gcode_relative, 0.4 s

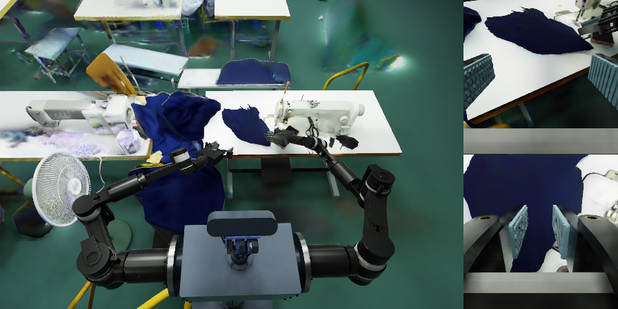R 777 -228 56, 64 41 -64, 56 -83 3, 26. L 614 32 172, 73 -44 -53, -47 -88 8, 84. Camera -136 38 1234, 55 -3 -84, -3 -100 2

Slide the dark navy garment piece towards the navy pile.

T1 G91 G1 X-6.3 Y13.1 Z0.2 A-0.7 B3.3 C5.7 S27.3
